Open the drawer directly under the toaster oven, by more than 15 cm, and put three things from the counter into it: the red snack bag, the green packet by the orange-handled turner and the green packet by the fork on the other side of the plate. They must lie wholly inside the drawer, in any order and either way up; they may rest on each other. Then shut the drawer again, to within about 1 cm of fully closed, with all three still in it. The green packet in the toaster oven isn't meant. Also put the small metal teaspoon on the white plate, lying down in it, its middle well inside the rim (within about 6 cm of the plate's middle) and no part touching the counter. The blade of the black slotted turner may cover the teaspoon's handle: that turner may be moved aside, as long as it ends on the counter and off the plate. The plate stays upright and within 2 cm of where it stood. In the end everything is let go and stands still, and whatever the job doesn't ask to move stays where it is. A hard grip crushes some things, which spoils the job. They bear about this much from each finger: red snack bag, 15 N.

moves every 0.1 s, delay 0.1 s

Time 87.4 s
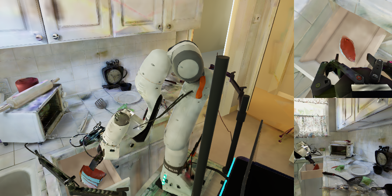C528 R439693428456589513540506591088e533553431

R474535502496500501500e429511527
R472535503e433514526
R472533503
R473528501
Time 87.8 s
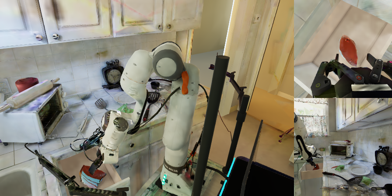C528 R436702430456589510540509591088e520555436

R478519498
R480514498
R482511499
R484509500
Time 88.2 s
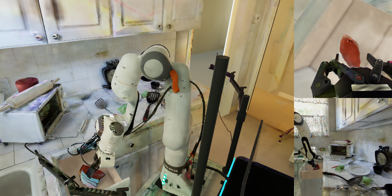C528 R432707430457590510540509591088e510558439

R485508500
R485508500
R485508500
R485508500
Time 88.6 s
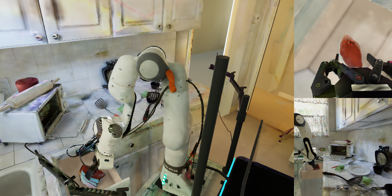C528 R431710430457590510540509591088e506559440

R487506500
R488503500
R490500500
R490499500
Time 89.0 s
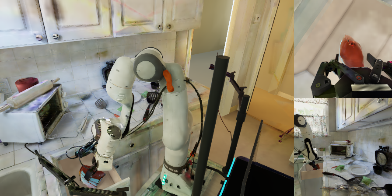C528 R430712430457590509540509591088e504560441

R491498500
R491498500
R493498500
R495499500
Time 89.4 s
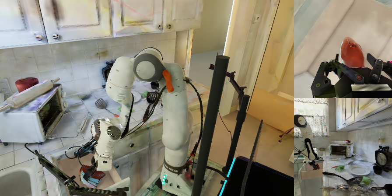C528 R428712430456589510540510591088e504561441

R498500500
hold
hold
hold
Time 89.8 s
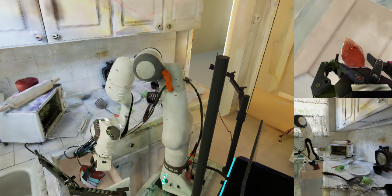C528 R427712430456589510540510591088e504561442

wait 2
R500500500501500500472
R500500500501500500472
R500500500500500500476
R501500499500500500486
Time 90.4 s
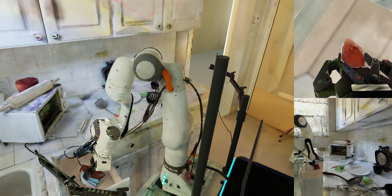C528 R427712430455589510540510591065e504561442

R501500500500500500495
R502501501
R502500501
R502500501
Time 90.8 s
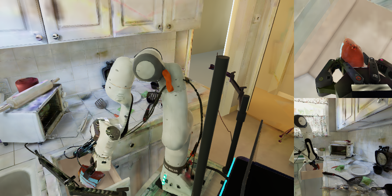C528 R427712430455589510540510591061e504561442

R502500501
R502500501
R502500501
R502500501
R502500501
hold
R501495502
R500489503
R500483504
R499478503
R498473501
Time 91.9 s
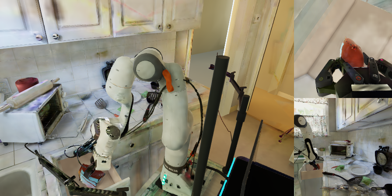C528 R427711432456589511541509591061e505560441

R497471500
R497469499
R497469499
R498475498
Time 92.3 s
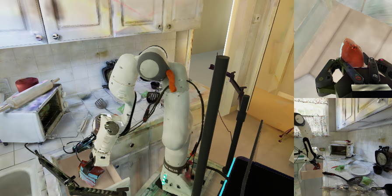C528 R426705433456589511542509590061e509558440

R499481497
R499486496
R499489496
R498491495
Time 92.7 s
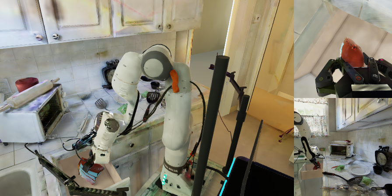C528 R427703433456589512542509591061e512557439

R498491495
R498492496
R499493498
R500496499
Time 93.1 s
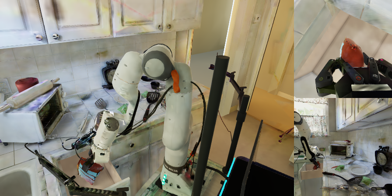C528 R426701432456589510540510591061e513556439

hold
hold
hold
hold
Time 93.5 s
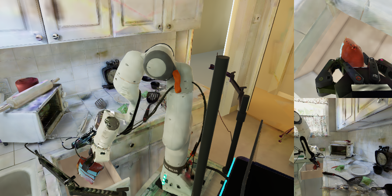C528 R426700432455589510540509591061e514556438

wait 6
R498502502507497497500
R497503504515493495500
R497504507521490494500
R499504507525489493500
R499503507526488493500
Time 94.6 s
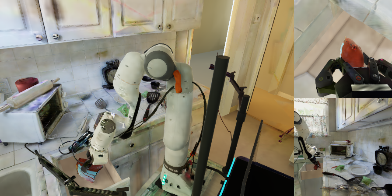C528 R425701433459589521533493594061e514556436

R499501506527488493500
R498501507526488493500
R497501507526488493500
R495502506526488493500
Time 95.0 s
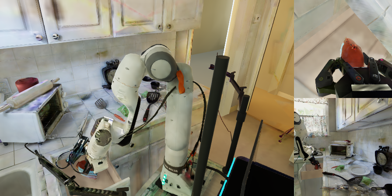C528 R425701436461584538520467592061e513556433

R493503505526488493500
R491504504525488493500
R489504503525488493500
R487504502525488493500
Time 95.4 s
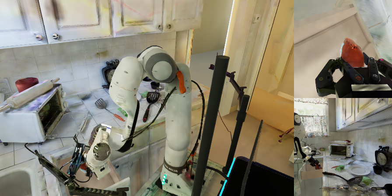C528 R426702438462575554506443582061e510557431

R486504502525488494500
R483508503518490496500
R481511504511493498500
R480511506506496500500
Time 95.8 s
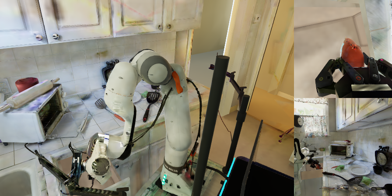C528 R425704440461566565495428570061e504560430

R481510507503497501500
R482509507502497502500
R484507505502498502500
R485507505501498502500
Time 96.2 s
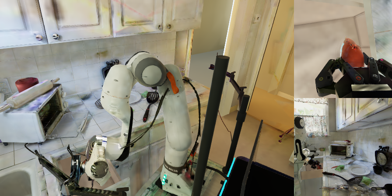C528 R423706442461565565494427568061e501562430

R485508504501499503500
R485506504501499503500
R486506503501499503500
R487506503501499503500
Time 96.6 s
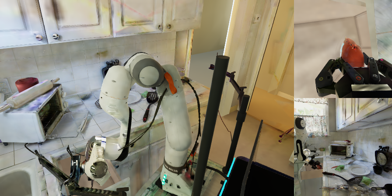C528 R422707443461565565493427568061e499563431

R487504502501499503522
R488503502501499503522
R488502501500499504519
R489502501500499504510
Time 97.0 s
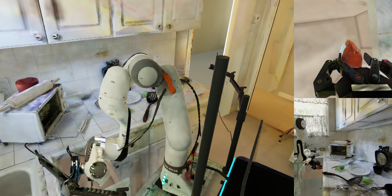C528 R422708443461565566493427568082e498563431

R489502501500499503500
R489502500500499503500
R491503500
R494503499
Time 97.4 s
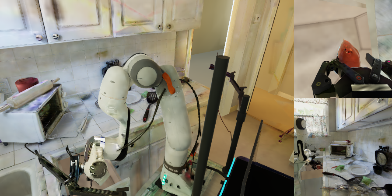C528 R420708444459564565493427568083e497564431

R497502498
R499501498
R500499498
R501498499
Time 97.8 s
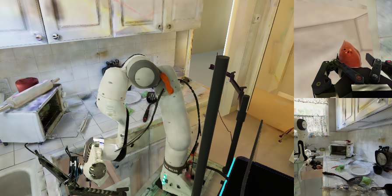C528 R419709443459564565494427568083e496564432

R501498500
R501498501
R501498501
R501498501
R501498500
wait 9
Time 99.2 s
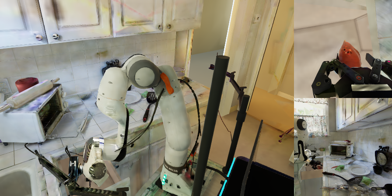C528 R419708443459564565494427568083e496564432

R502500500
R502500500
R502500500
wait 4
R506489490
R512477480
R518465473499501501500
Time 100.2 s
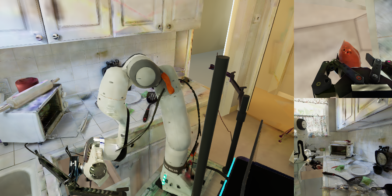C528 R421706440459564565494427568083e500562430

R520455471499502501500
R519443479495506504500
R517434487491510506500
R515428494487513508500
